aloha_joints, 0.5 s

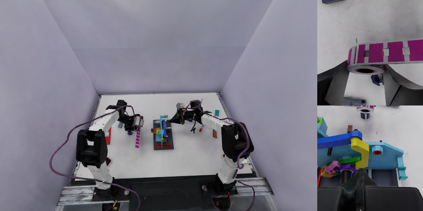R joints 13 111 71 -5 -73 -42, 379 -56 149, -1 98 -20, 100 1 -2, 0. L joints -8 109 83 -56 37 94, 376 185 98, 3 -61 -79, -97 19 -18, 53. Camera -55 41 878, 62 -2 -79, -4 -100 0
[-0.132, 1.907, 1.454, -0.986, 0.650, 1.644, 0.55, 0.230, 1.929, 1.238, -0.085, -1.268, -0.726, 0.00]

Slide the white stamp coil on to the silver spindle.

[-0.070, 2.152, 1.439, -0.513, 1.281, 1.320, 0.43, 0.230, 1.929, 1.238, -0.085, -1.268, -0.726, 0.00]
